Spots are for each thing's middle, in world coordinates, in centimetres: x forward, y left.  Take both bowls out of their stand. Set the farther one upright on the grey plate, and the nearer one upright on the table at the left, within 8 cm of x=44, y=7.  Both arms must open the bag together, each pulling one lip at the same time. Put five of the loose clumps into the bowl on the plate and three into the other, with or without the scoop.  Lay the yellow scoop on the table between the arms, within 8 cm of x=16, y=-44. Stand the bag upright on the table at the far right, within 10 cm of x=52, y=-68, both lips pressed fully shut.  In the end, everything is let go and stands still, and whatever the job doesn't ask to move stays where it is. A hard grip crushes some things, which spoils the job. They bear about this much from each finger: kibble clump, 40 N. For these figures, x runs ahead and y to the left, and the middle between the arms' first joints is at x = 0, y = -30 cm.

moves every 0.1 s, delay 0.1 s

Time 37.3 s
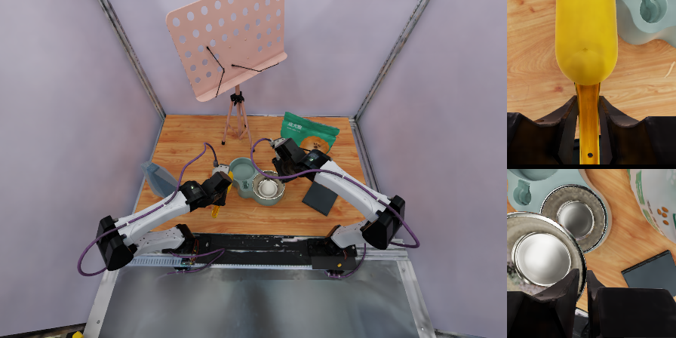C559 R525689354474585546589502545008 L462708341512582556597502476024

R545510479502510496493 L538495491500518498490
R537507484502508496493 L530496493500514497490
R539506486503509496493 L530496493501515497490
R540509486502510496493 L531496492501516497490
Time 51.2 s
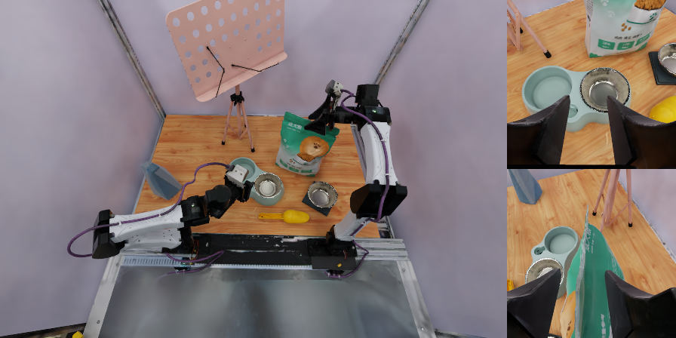C559 R546646391410526534536503593037 L493677347554520581583500444044

R503498496502501500477
R503498496501501500481
R502498497501501500492
R502498498500500500492
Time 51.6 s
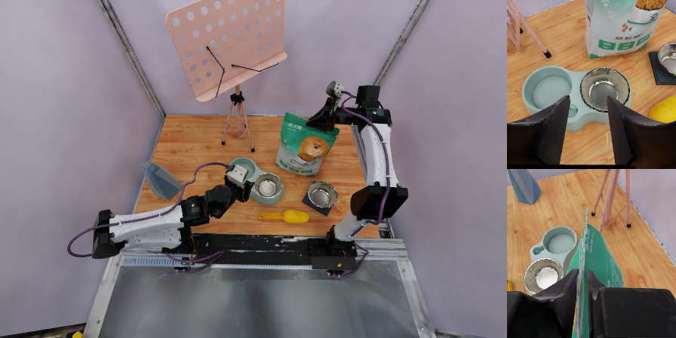C559 R547646390410526535537501593009 L493677347554520581583500444044

R502498498500500500492
R502498499
R501498499
R501498499
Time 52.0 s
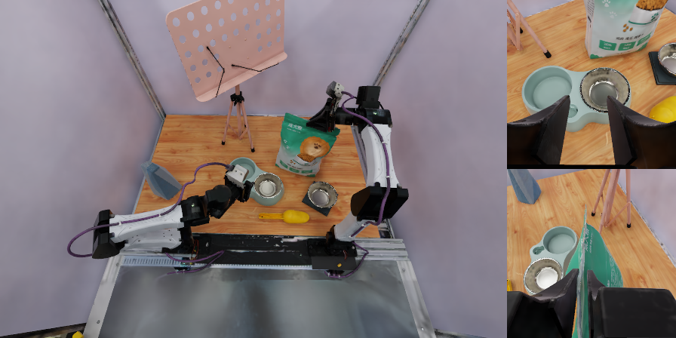C559 R547646390410526535536501593009 L493677347554520581583500444044

R501498500
R502490502501501502492
R502481504502501505492
R502473507503500506492
R501465508504500508492
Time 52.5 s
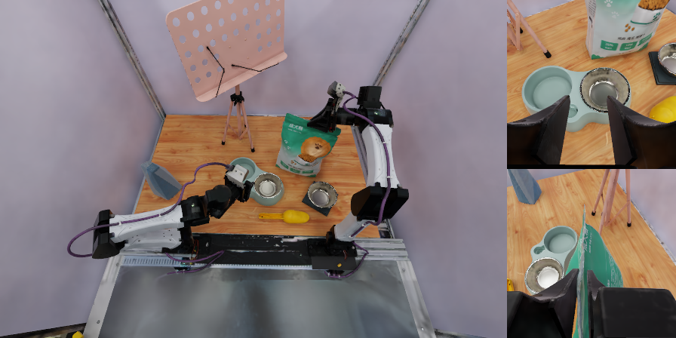C559 R548646389410526536538503593009 L493677347554520581583500444044

R498466507506498507492
R493468503508496506492
R490469501510495505492
R490469501511494505492
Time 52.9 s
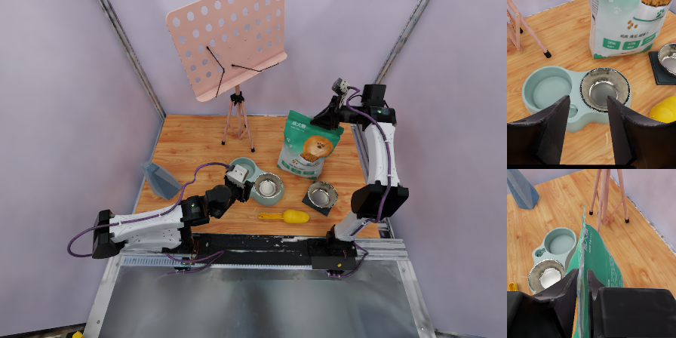C559 R551645391411526539542509590009 L493677347554520581583500444044

R490470501511494505492
R490470501512494505492
R490471500512494504492
R491472500513494503492
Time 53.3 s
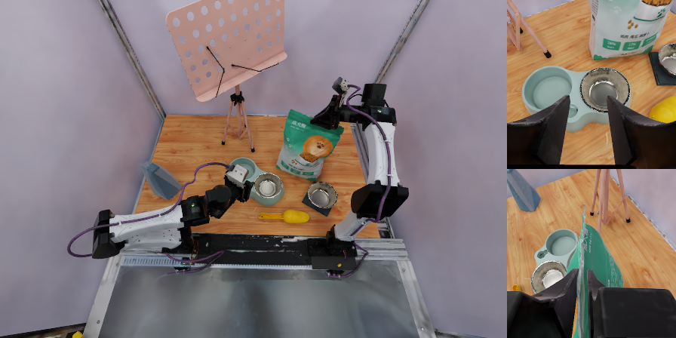C559 R550644392411525539543512590009 L493677347554520581583500444044

R492474500514494503492
R493479500513494502492
R494486501512494501492
R496490500509496500492
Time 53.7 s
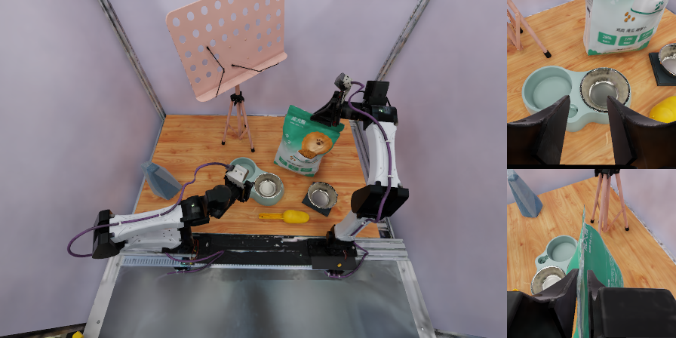C559 R549640392410521538540508591009 L493677347554520581583500444044

R498494500507498499492
R499496501505500499492
R501498501504501498492
R501499501503501498492
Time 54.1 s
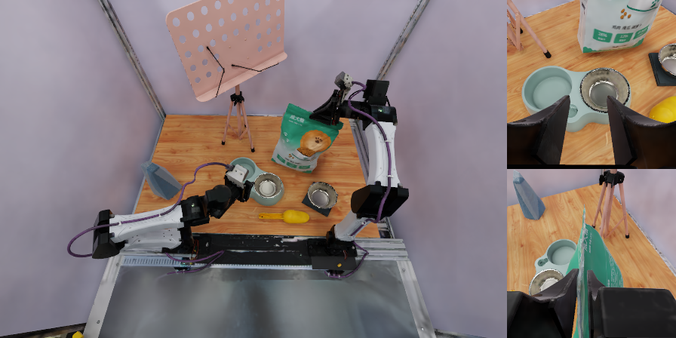C559 R548638392408518536537505593009 L493677347554520581583500444044

hold
hold
hold
hold
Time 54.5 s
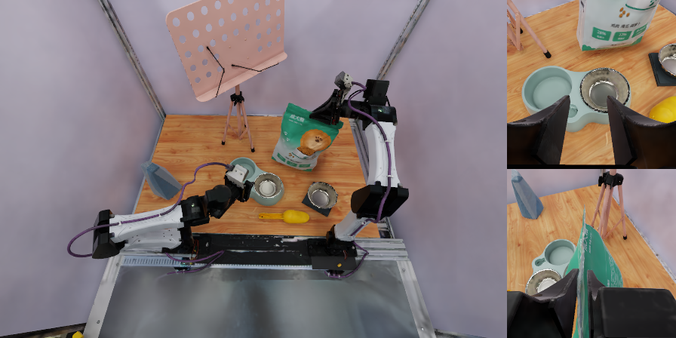C559 R548638392408518536537503593009 L493677347554520581583500444044

hold
hold
hold
hold
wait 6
